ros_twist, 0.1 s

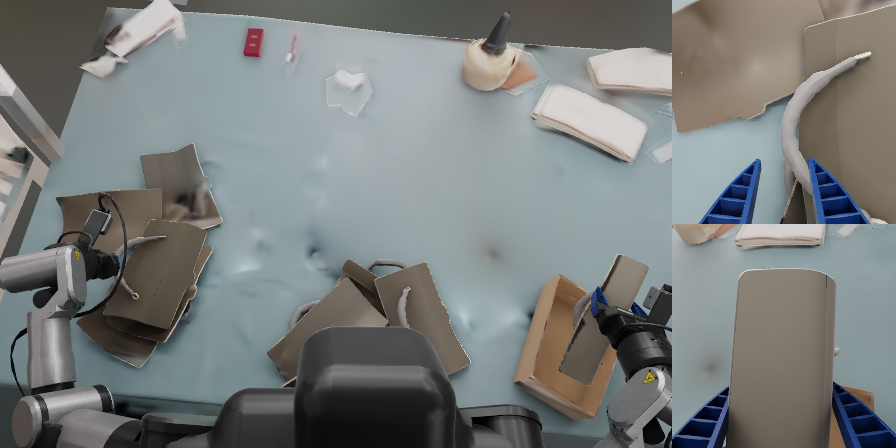R 299 -570 252, 78 -19 -60, -34 -93 -13, 67. L 431 535 139, 42 4 -91, -23 -96 -15, 36. Camera 13 16 1252, 41 -1 -91, 0 -100 1

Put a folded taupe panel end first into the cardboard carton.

right_twist: {linear: {x: -0.002, y: -0.002, z: -0.014}, angular: {x: 0.00, y: 0.00, z: 0.00}}
right_gripper: {position: 0.027}
left_twist: {linear: {x: 0.000, y: 0.000, z: 0.000}, angular: {x: 0.00, y: 0.00, z: 0.00}}
left_gripper: {position: 0.036}
